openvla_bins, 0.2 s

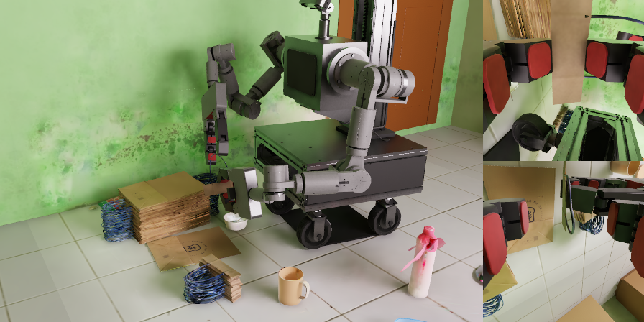R -99 -17 1932, 7 96 -27, 38 -28 -88, 106. L -70 109 1911, -39 -1 92, -10 -99 -5, 18. Camera 994, 0 -94 -34

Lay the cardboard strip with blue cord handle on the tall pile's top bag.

131 145 121 128 128 128 255 128 128 128 128 128 128 21
